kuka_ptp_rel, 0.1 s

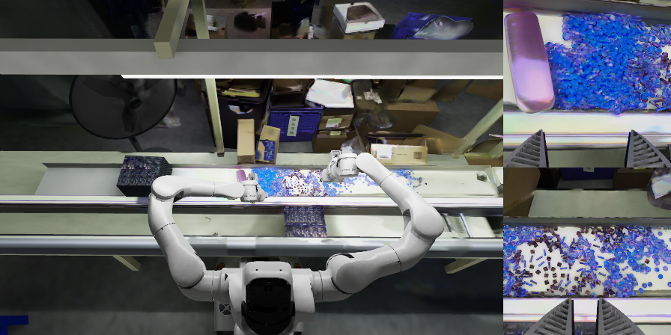R joints 49 -74 -118 -110 148 -49 -57, 546 -314 215, 38 0 -93, -1 -100 0, 24. L joints -29 37 119 -119 -151 -4 58, 521 17 87, 41 -12 -90, -2 -99 13, 84. Camera -174 41 1381, 56 0 -83, 0 -100 0

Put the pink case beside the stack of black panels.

R: PTP_REL {A1 0.46, A2 0.12, A3 -0.66, A4 0.00, A5 -0.10, A6 0.18, A7 0.24}
R: GRIP(23.3)
L: PTP_REL {A1 -0.09, A2 0.14, A3 0.06, A4 -0.59, A5 0.15, A6 -0.03, A7 -1.02}
L: GRIP(85.6)
